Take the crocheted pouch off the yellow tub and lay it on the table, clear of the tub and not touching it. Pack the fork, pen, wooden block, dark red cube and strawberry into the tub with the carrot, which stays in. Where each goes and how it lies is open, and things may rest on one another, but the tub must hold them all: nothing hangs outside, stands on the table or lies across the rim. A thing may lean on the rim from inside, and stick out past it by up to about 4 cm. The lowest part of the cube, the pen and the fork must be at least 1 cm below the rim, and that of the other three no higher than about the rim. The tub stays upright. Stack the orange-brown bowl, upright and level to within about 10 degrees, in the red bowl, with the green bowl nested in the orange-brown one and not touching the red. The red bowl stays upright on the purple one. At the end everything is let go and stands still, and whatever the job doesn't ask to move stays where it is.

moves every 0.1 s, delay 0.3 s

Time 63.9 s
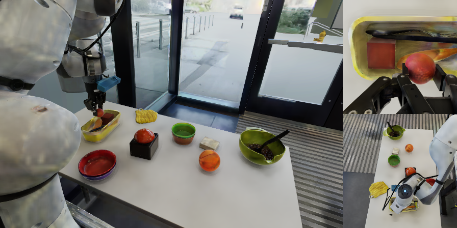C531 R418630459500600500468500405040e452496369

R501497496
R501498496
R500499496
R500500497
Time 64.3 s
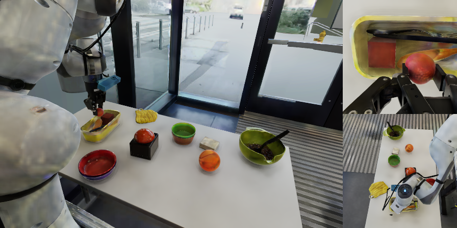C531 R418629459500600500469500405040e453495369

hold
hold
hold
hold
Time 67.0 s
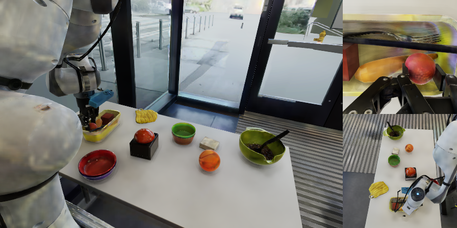C531 R413641443501600499469500405043e450495369

R496507505
R498504504
R500502503
R501499502
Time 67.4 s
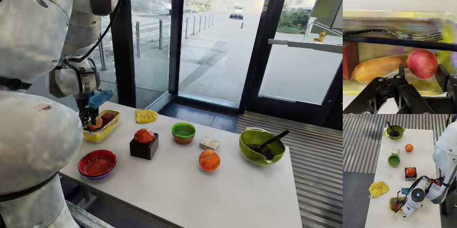C531 R412643444501600500469500405049e449496370

R502498500
R501498499
R501498498
R501483498
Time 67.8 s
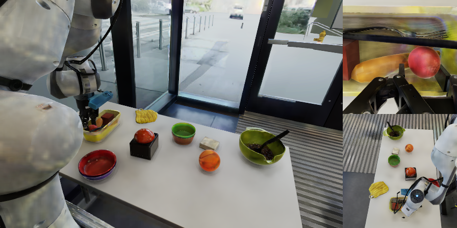C531 R411644445500600500469500405049e449498371

R501467498
R516452496
R533441491498501499500
R560445482497502499505
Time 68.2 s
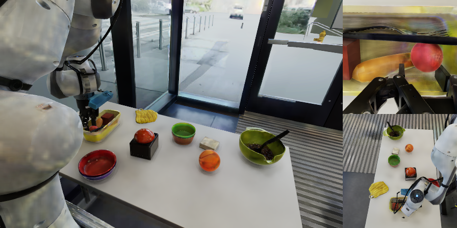C531 R411643446500600501469501405049e450497371

R579454475497503500505
R589467469497504500509
R590476467497504501500
R587481467497504501507
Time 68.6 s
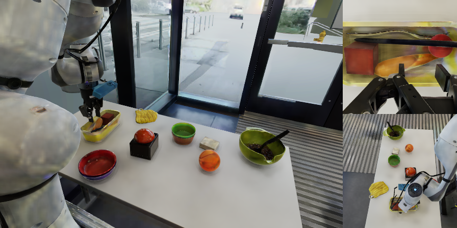C531 R420631449501600503467503406051e453490364

R582483470497504502500
R580485473498504502507
R580486474498504502500
R581488475498504502508
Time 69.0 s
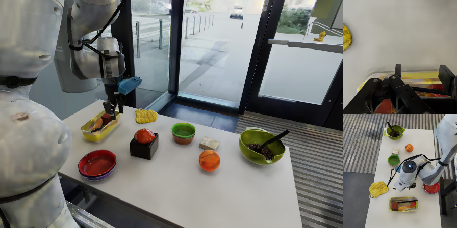C531 R446625445503600502463502407058e460484356

R582489475498504502500
R582490477498504502507
R581491480498504502500
R581494483498504503507
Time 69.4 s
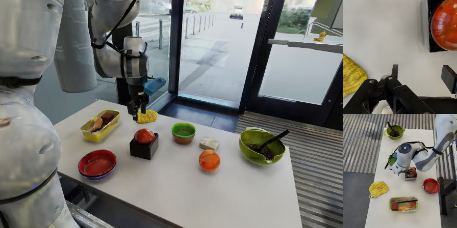C531 R477623440503600501458502409067e467482350

R579498485499504504500
R579505488499504505507
R579511490499504505500
R579517492499504506507
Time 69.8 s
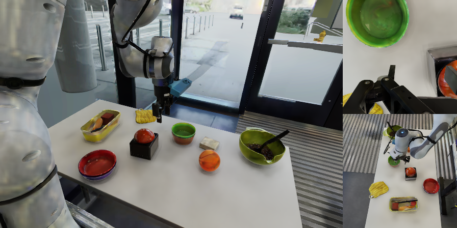C531 R505621434505600501453503412075e474483346

R579522493499504506500
R576530495500504506507
R573537496500503506500
R553542500500502506500
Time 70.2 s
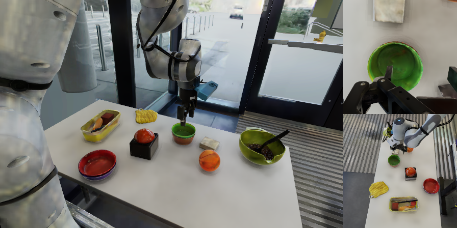C531 R528621429506600500449503414080e481487345

R535544502500501505500
R515532505500500505500
R504517506501499504500
R500504506501498503500
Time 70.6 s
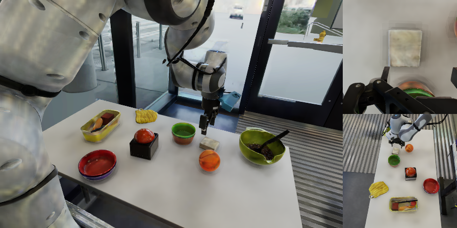C531 R553632426504600499445502417087e493499347

R499497505501498502500
R498495504
R496496503500498503500
R496497502500499503500
